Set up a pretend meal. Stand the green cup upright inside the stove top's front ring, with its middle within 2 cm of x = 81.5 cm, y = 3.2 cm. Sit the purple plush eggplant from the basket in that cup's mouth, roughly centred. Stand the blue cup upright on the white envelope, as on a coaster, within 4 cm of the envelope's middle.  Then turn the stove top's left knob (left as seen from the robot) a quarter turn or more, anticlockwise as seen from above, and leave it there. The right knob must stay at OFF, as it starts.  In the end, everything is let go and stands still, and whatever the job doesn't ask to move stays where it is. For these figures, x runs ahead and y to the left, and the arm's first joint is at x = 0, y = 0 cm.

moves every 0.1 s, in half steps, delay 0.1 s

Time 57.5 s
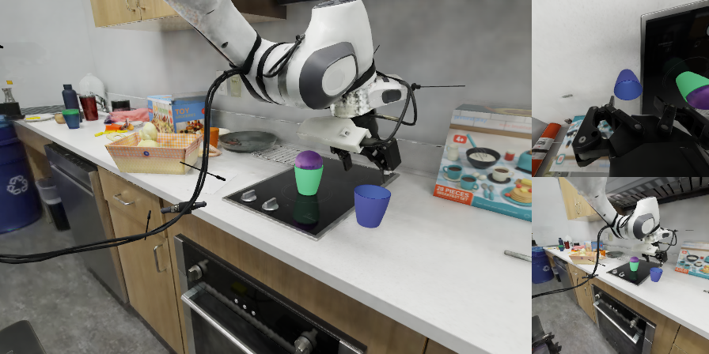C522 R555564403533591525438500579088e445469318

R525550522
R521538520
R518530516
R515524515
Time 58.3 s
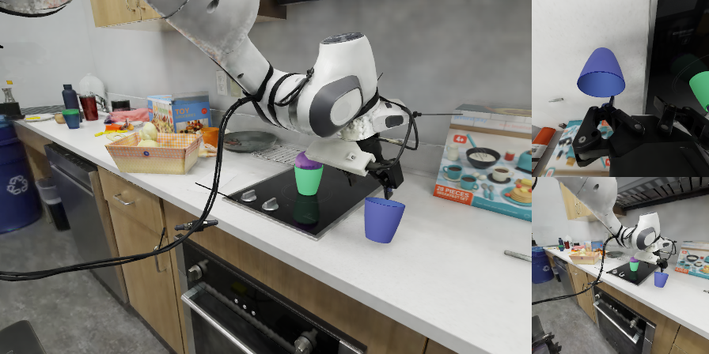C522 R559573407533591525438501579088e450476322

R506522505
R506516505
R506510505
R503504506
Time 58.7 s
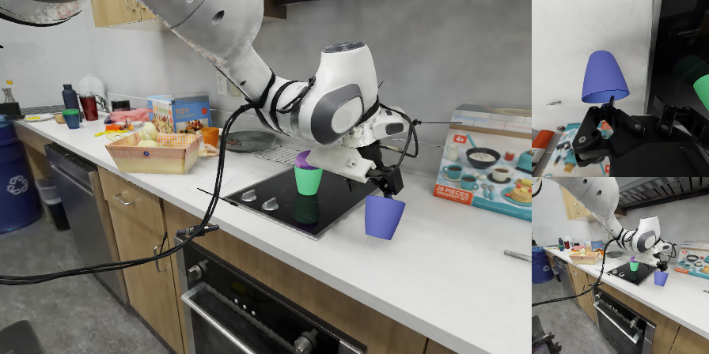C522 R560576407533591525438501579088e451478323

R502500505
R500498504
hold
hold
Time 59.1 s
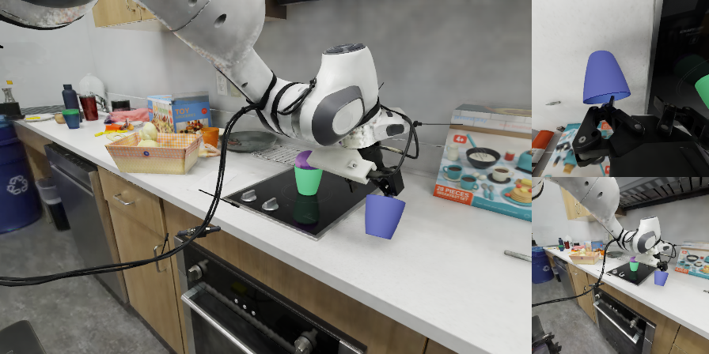C522 R560576407533591525438501579088e452479323

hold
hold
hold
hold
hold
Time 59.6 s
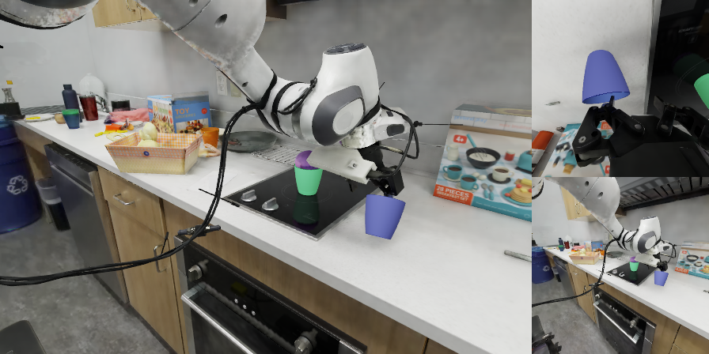C522 R560576408533591526438500579088e452479323

hold
R497494494
R495488488
R491482482
R487476477
R484470474
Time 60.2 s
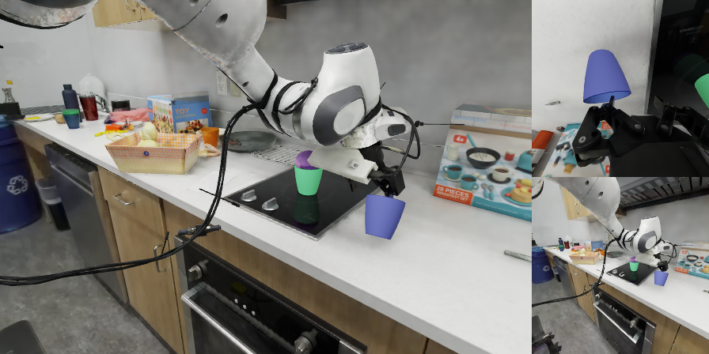C522 R561575407533591526438500579088e452478322

R477468470
R472458467
R469448465
R463436454
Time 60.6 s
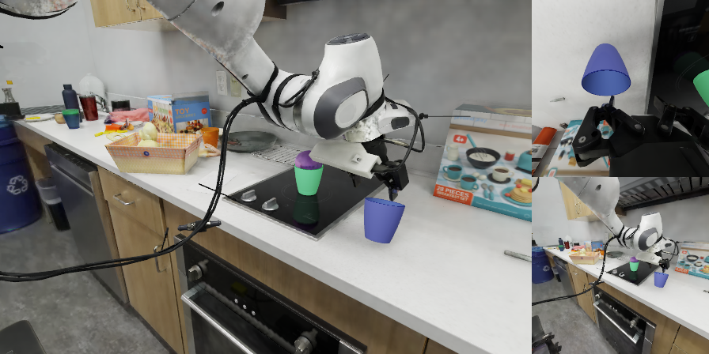C522 R561570405534590527438500579088e450475320

R458426442
R453438418497504505500
R446452401497508505500
R448472414496506507500
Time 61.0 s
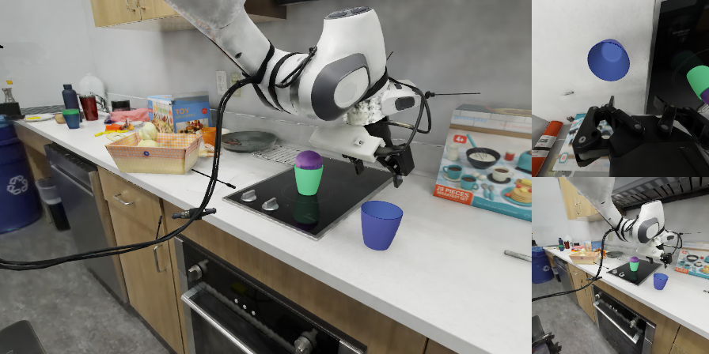C522 R560561399535589527439500579088e447469316

R449484417496506507500
R454490424497506505500
R457492428498506504500
R462490435497506501500
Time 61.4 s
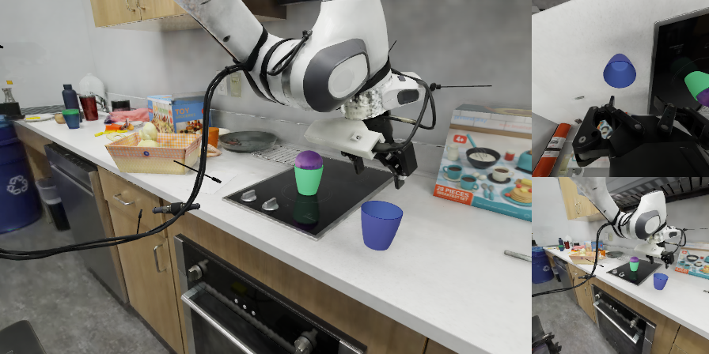C522 R556559390534590526442499581088e443463311

R466490444
R470490450497504501500
R471490456
R475492457500504500500
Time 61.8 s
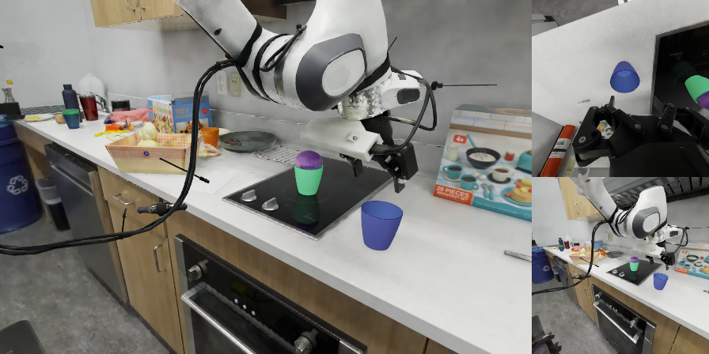C522 R554558385534591525443499582088e440461308

R477492458
R479492459500504500500
R478492461
R478492468
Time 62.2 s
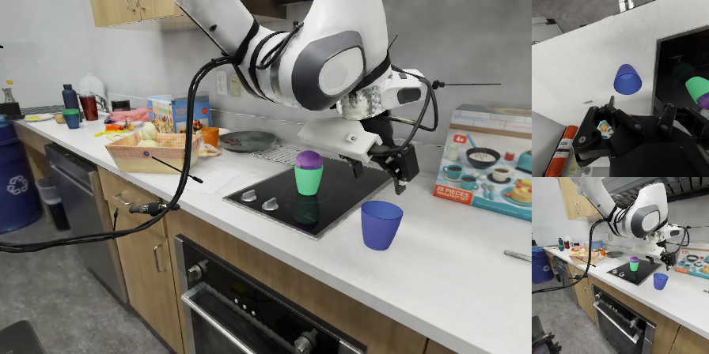C522 R554558382534591524444499583088e439459307

R480494474
R483494477
R483496480
R486496484
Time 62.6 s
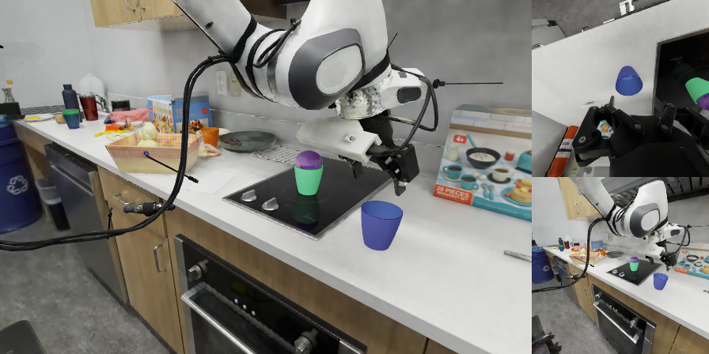C522 R553557380534591524444499583088e438458306

R489496490
R493498496
hold
R500500504
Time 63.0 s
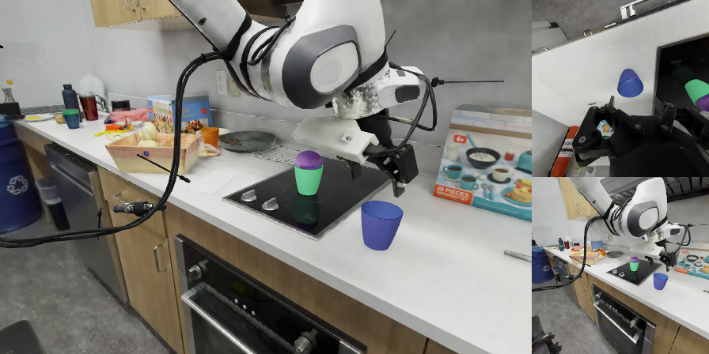C522 R551557378535591524445499583088e436457305

R503502504
R504502505
R505502503
R505502503
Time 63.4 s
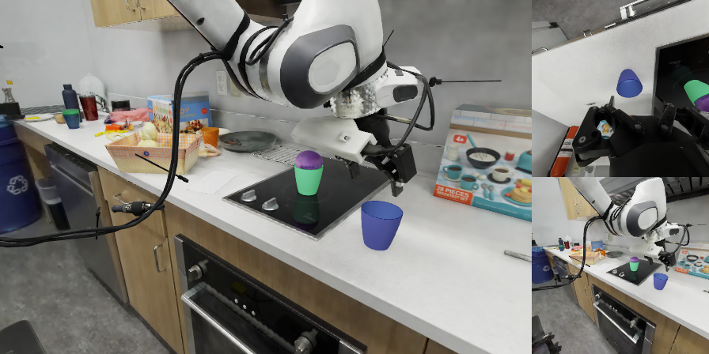C522 R551557379535591524444499583088e436457305

R505502503
R505502503
R505502503
R505502503
R505502503
R505502503
R505500503
R504500502
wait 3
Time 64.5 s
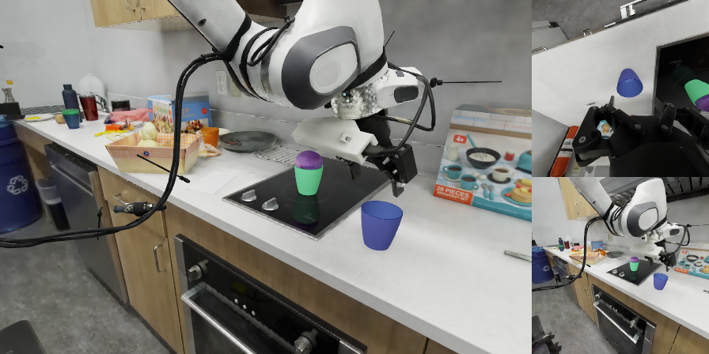C522 R551557379535591524444499583088e436457305

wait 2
R505520503
R512542504
R519562510
R525570513
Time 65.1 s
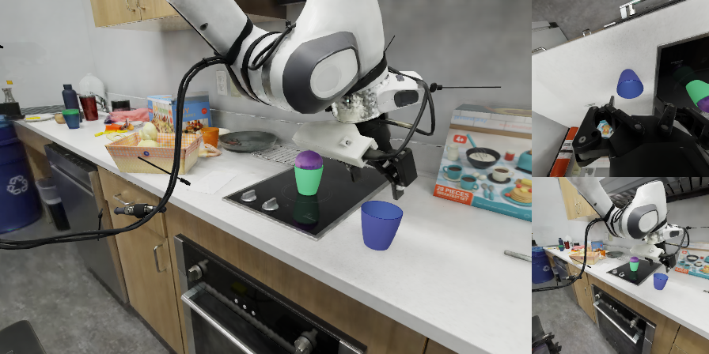C522 R552561379534591524445499583088e438459307

R525562513
R525552513
R523540512
R519530512
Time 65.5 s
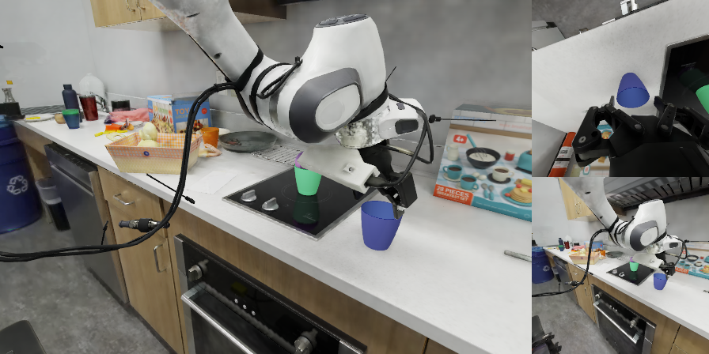C522 R555570381534591523445499584088e443463310

R515524510
R511514508
R510512507
R508512506
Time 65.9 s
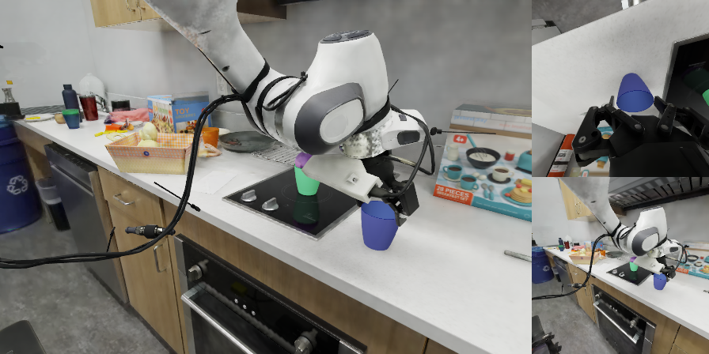C522 R556573382535591523445500584088e445465312

R508514506
R508516506
R508514506
R505510507
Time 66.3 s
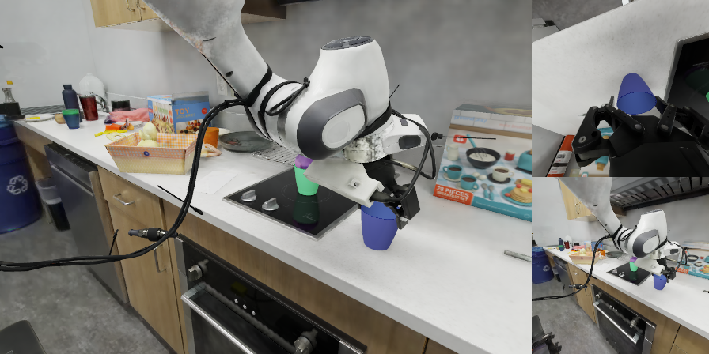C522 R557576382535591523445500584088e446466313

R503504506
R502500505
R500498504
hold
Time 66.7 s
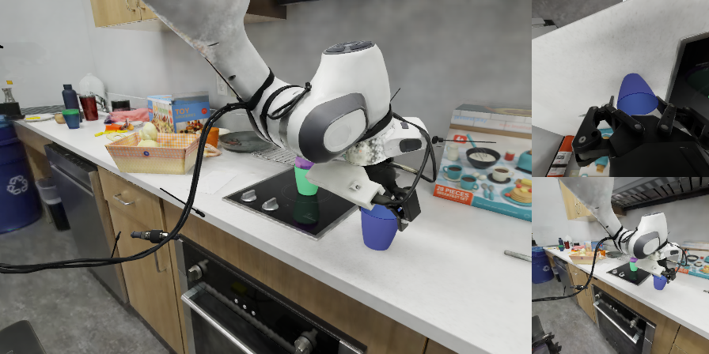C522 R558576383535591523445500584088e447467313

hold
hold
hold
hold
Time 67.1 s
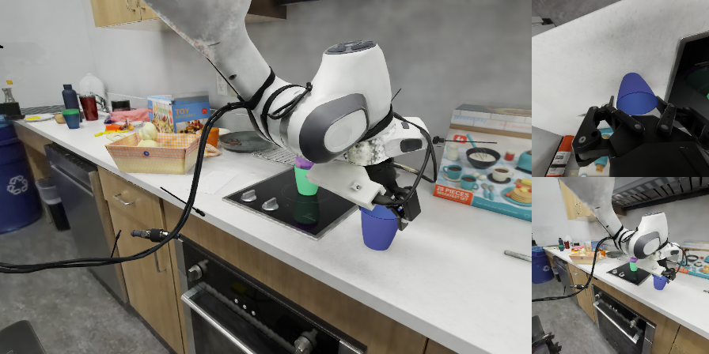C522 R558576383535591524445499583088e447467313

hold
R498500499498502499460
R498500499498502499460
R498500499498502499460
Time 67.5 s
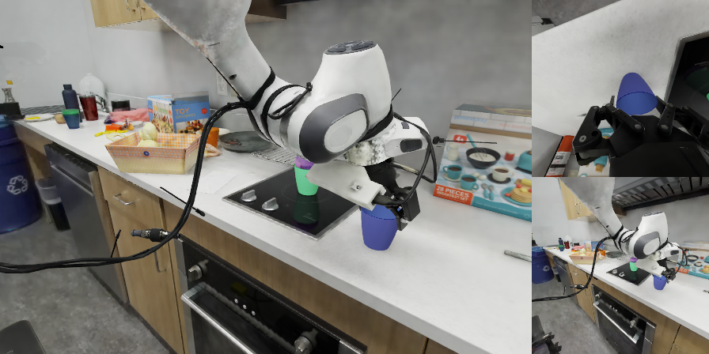C522 R558576383535591524445499583078e447467313

R498500499498502499460
R498500499498502499460
R499500497498502499460
hold
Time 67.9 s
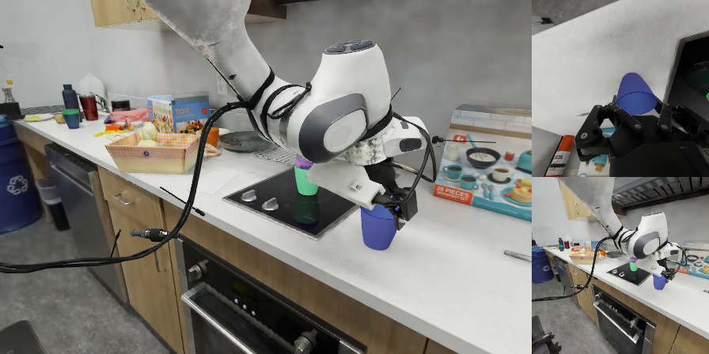C522 R558576383535591524444499583077e447467313

R500502496
R500502496
hold
hold
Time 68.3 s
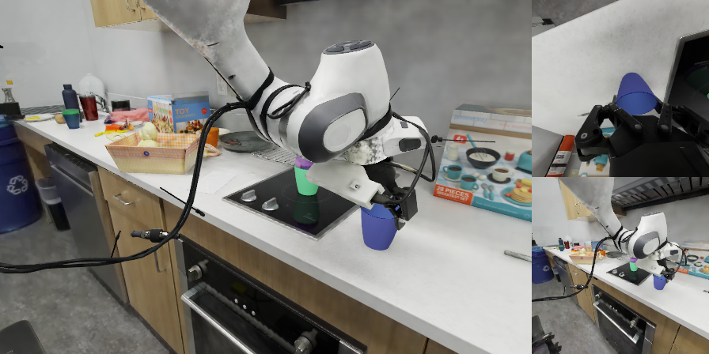C522 R558576383535591523445500584077e447467313

hold
hold
R496480498
R493458496
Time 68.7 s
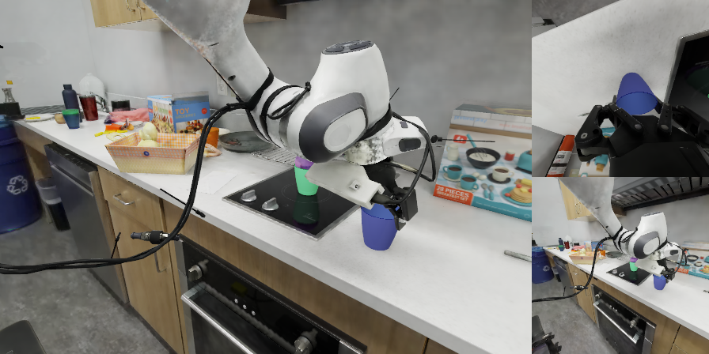C522 R558576383535591523445500584077e446467313

R482434500
R470414505
R447420519500490504490
R425436531499482506490
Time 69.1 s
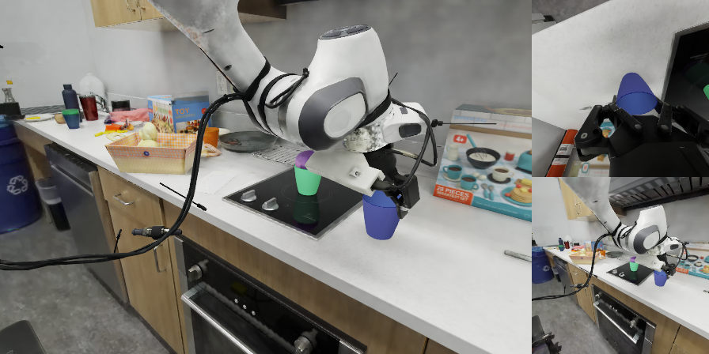C522 R558567385537589524445500583077e444464312

R413460540496478507490
R408480546496474507490
R409490549497474505490
R410494550497472505490
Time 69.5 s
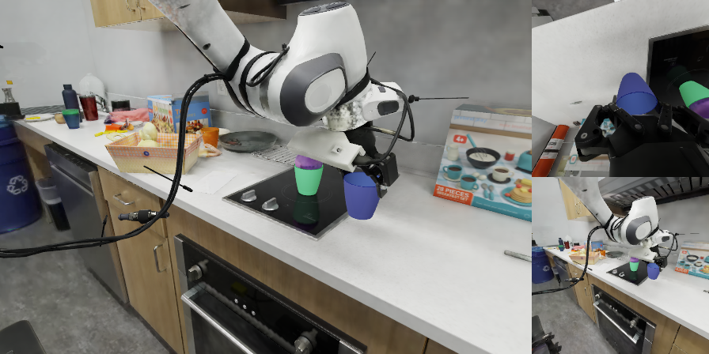C522 R547563393534590528438500578077e439461311

R413492549496472503490
R417488551496472503490
R416486553499472502490
R418486552499472502490
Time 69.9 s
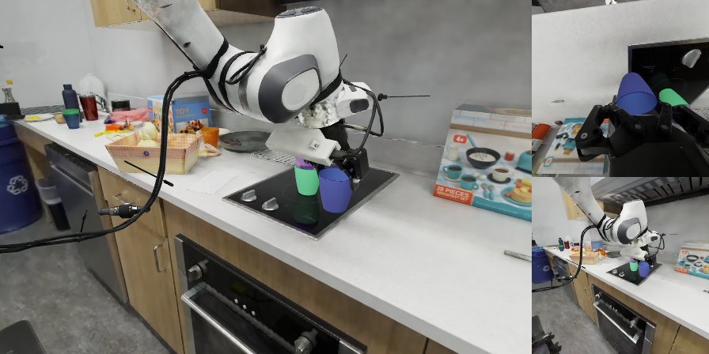C522 R536564402530590531429500571077e436460312

R418488552499472502490
R420488553499474502490
R420488553499474502490
R420486553499474502490
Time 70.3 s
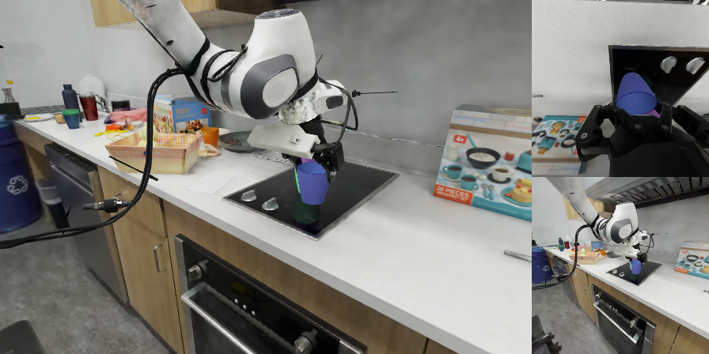C522 R525564412526590534422500562077e434459313

R420486553499472502490
R420486553499472502490
R420486553499472502490
R420488553499472502490
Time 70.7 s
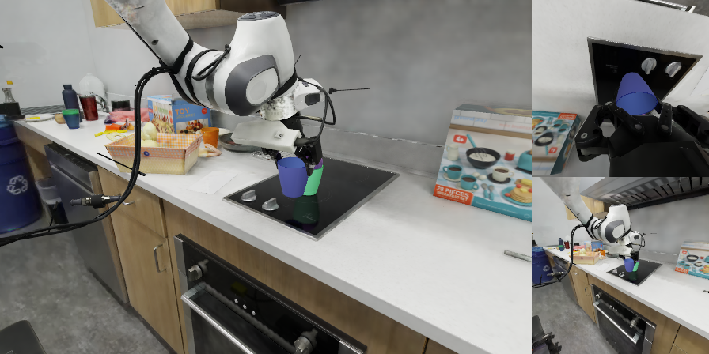C522 R514563421523590537415500553077e432459314

R422488554499474502490
R422488554499474502490
R424488555497474501490
R426490558497472501490
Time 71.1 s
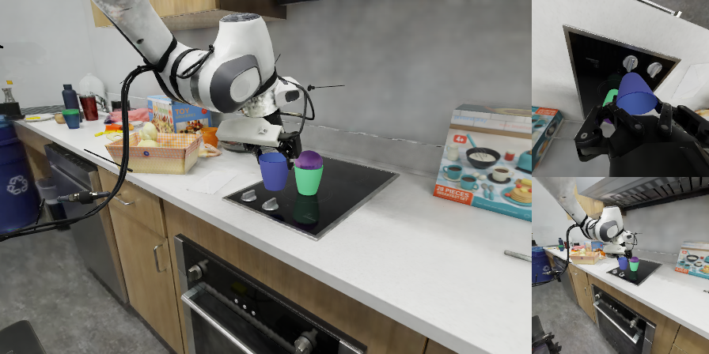C522 R503563430519590539410500543077e431459316

R428490559497472501490
R432490561496472503490
R434492565496472503490
R435494567496472503490
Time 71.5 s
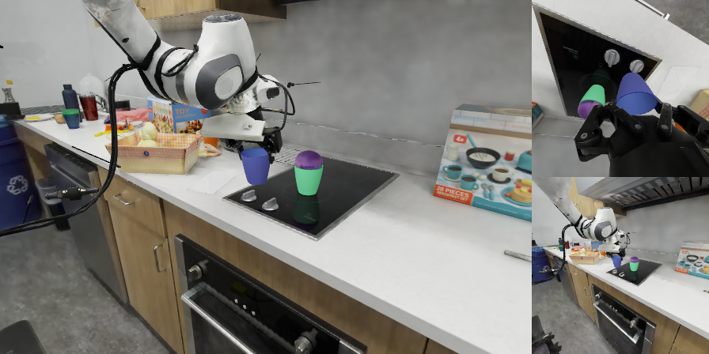C522 R491562438515590541406500533077e429460318

R434494569496472503490
R434496569496472503490
R436494570497472501490
R436494570497472501490
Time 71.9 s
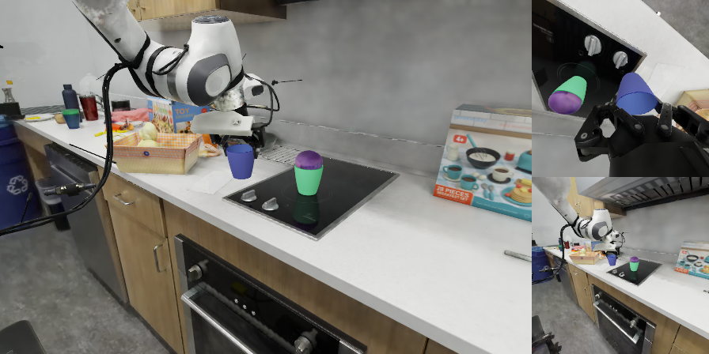C522 R480562447510590542402500522077e428461321

R436494570498472504490
R433494571498472504490
R435494572496472503490
R435494572497472501490
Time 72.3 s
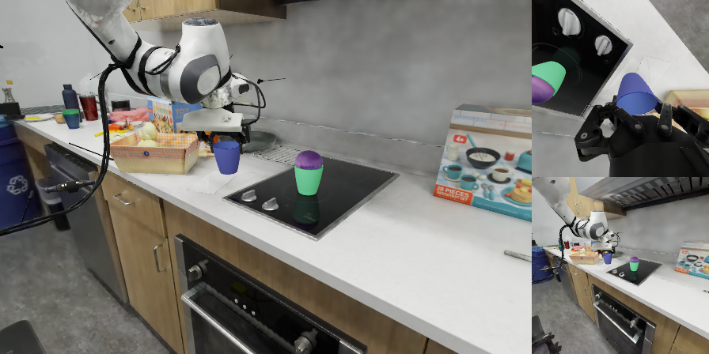C522 R470562456505590543401500511077e428464325

R435500572497472501490
R440506568499472502490
R459506553498478504490
R478518538498484504490
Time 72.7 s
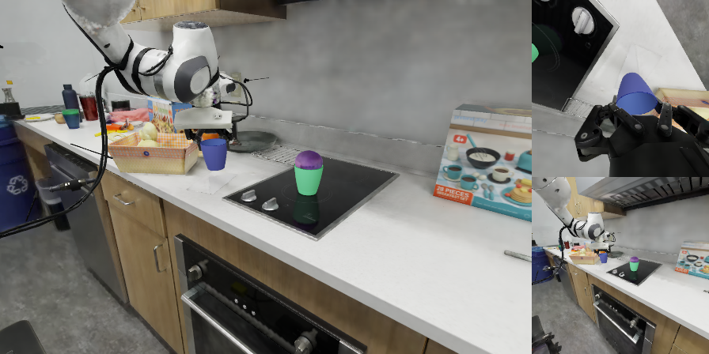C522 R460564465501590543400501500077e428467330

R491526525496488503490
R495528518497490501490
R496526516497492501490
R496514516499492502490
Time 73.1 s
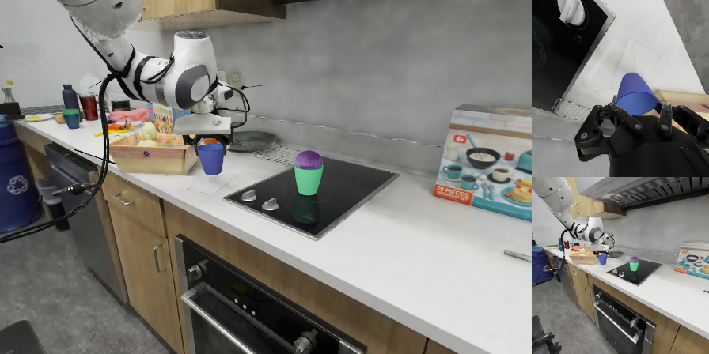C522 R458569466499591542400500498077e429470333

R499508515502494501490
R501506516502494501490
R503506515502494501490
R503508515503494499490
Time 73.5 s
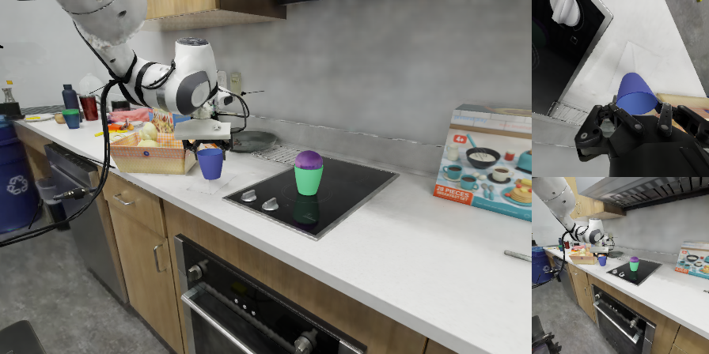C522 R458572466499591541400500497077e429472334

R503510515504494500490
R503506515504494500490
R503502515503494499490
R503496515
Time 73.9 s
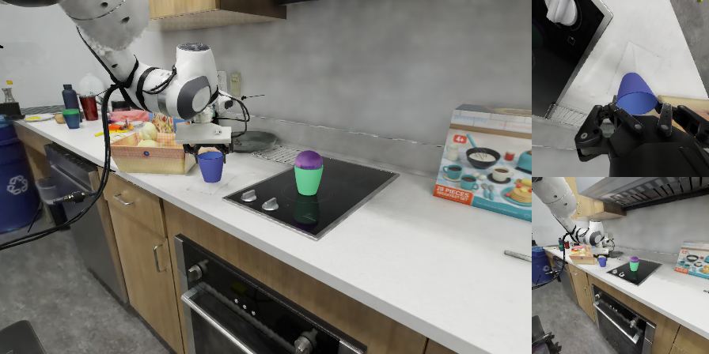C522 R458575466498591541400500497077e430473335

R503490515
R503488515
R504488514
R504490514
R503492511
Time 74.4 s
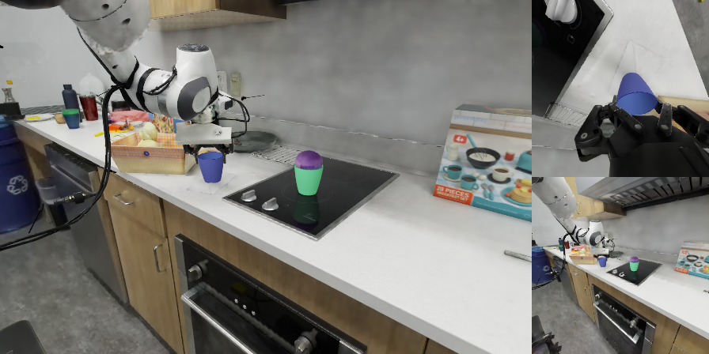C522 R458574467499591542400500496077e430473335

R501496507
R498500504
hold
hold
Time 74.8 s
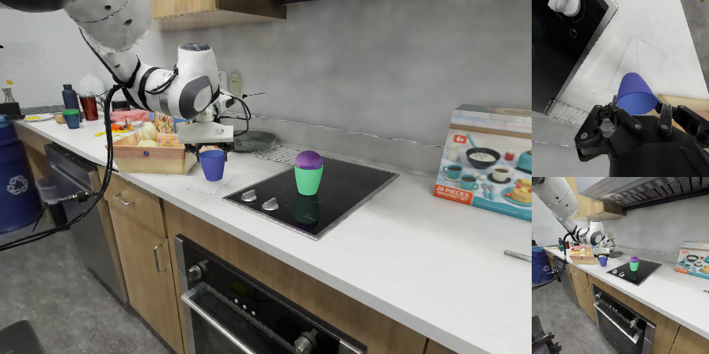C522 R458574468499591542400501495077e430474335

R496500498
R497498496
R500498496
R500498496
R500498496
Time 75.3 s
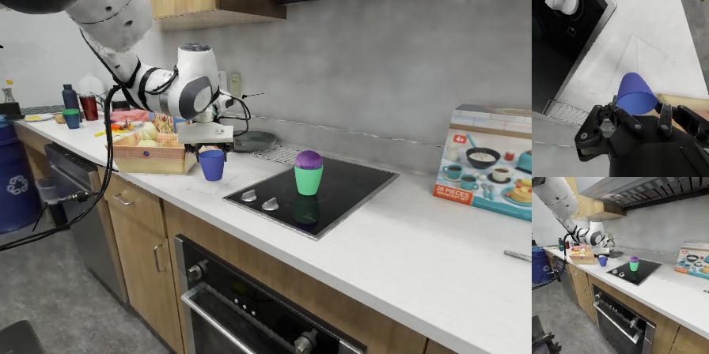C522 R458574468498591542400501495077e430474335

hold
hold
hold
hold
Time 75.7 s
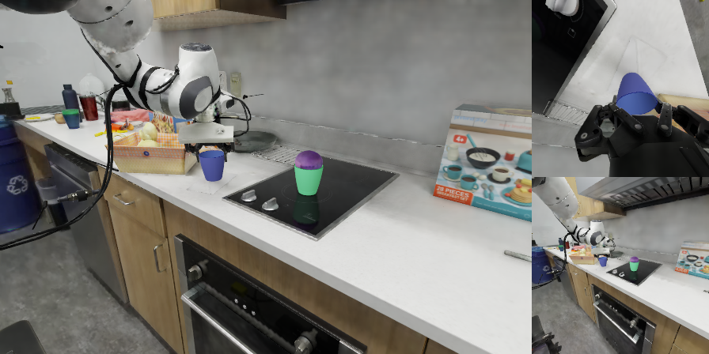C522 R458574468498591542400500495077e431474335

R499504497
R499508497
R499510497
R499512497
R499512497500500500514
R501510498500500500510
R501508498500502500510
R500508500500502500506
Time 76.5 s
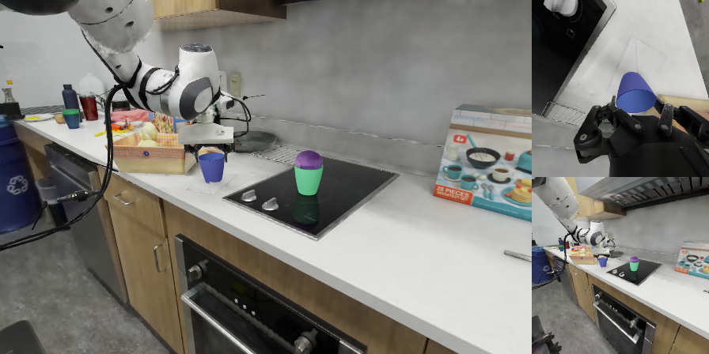C522 R458574468497591542400500495088e431474336

R500508500
R500506500
R500506500
hold
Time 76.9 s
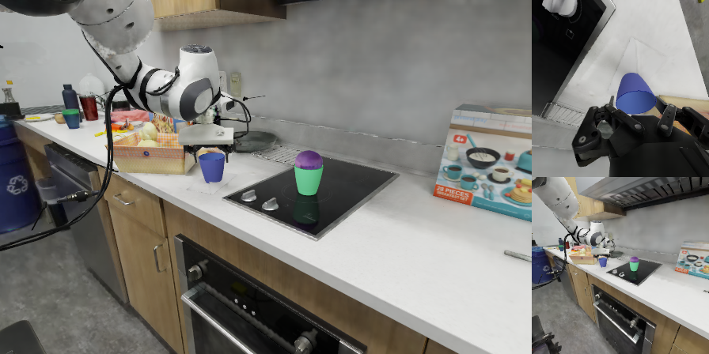C522 R458575468497591541400499495087e431474336

hold
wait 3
R502480492
R502460483
R508440468
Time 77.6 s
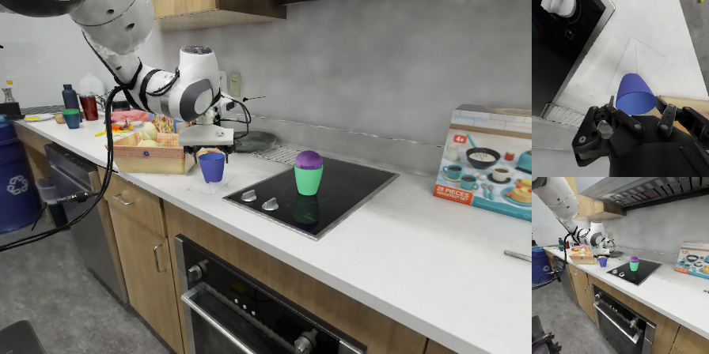C522 R458575468497591542400499495087e431473335

R513424450
R521436434492514503494
R525452423483526507494
R530476417477536508489
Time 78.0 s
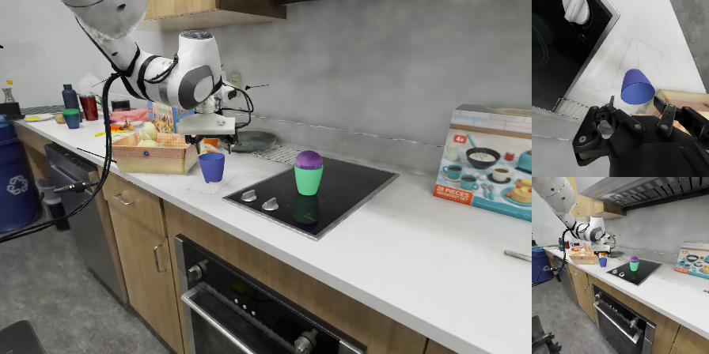C522 R462566464499591542400499501081e429469331

R538492416475542509494
R541502418473544508489
R545506420471544507494
R546506420471544507489
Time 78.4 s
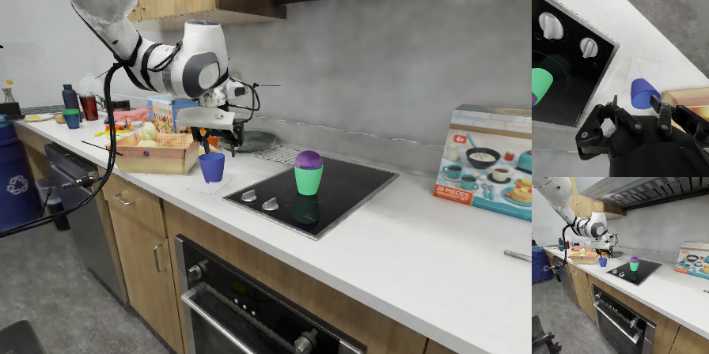C522 R468566454501595532403493524069e428466328

R549504424471544507494
R552500428471546507489
R552498430470546505494
R554498431470546505488
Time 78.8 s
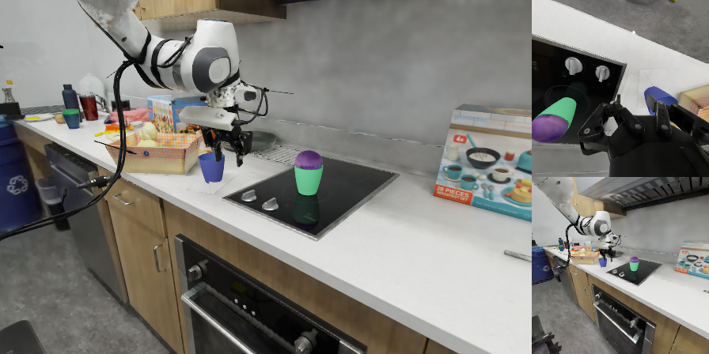C522 R476568444502598519412492547056e428466328

R556502432470544505494
R552510439472544506489
R551518446472544506494
R538538461478532504487
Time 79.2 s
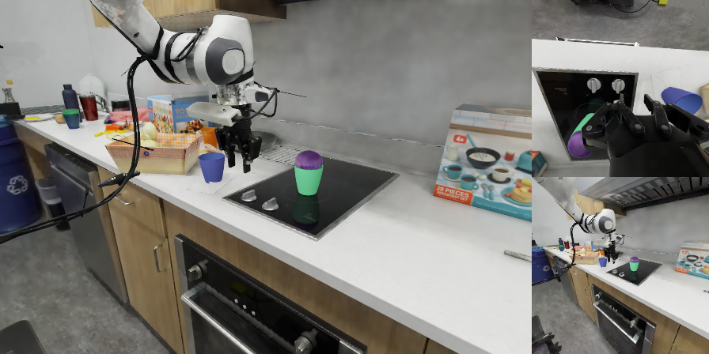C522 R483569434500600507425495566046e429467328

R527550478483520502491
R515552488487510500493
R510548494489506499500
R508536497492502498500
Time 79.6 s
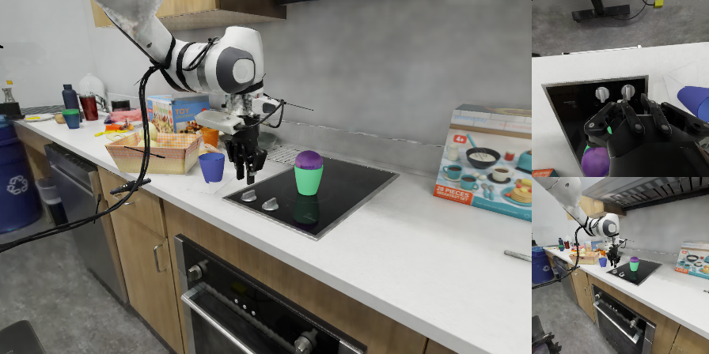C522 R485576431498600502431497573037e431469330

R511528501496502495500
R512518502
R512516504
R511518501
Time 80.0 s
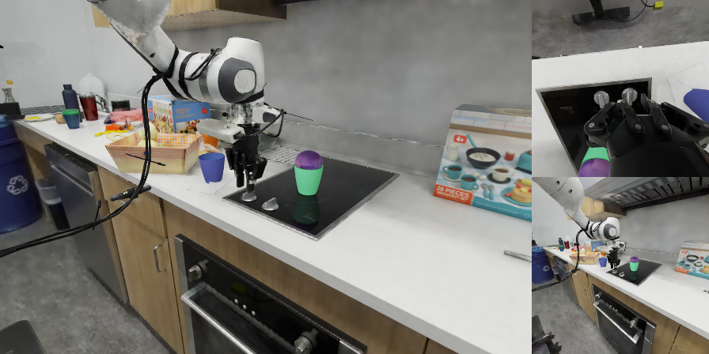C522 R485580431497600501432497573037e432471332

R511520501
R511522501
R509520500
R509514500
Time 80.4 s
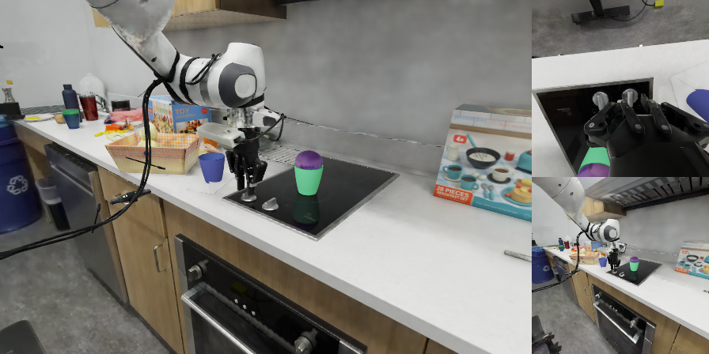C522 R485582431497600501432497573037e432472332

R510508498
R510504498
R510502498
R510502498
